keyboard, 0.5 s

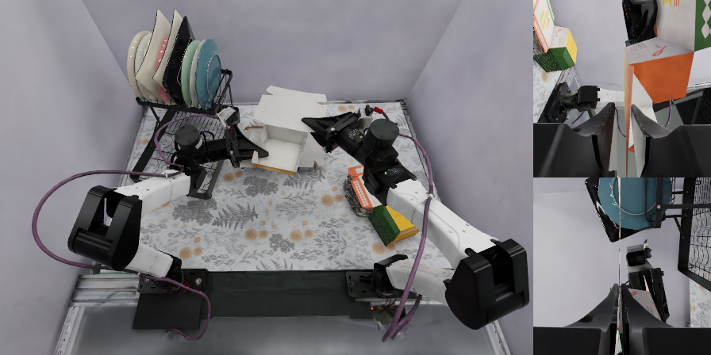R 93 508 472, -63 1 78, -2 100 -3, 2. L -18 564 412, 98 -6 16, -4 -99 -14, 17. Camera 849, -2 86 52, 100 2 0

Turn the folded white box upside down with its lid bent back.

R> x2 L> a14 f4 s3 z7
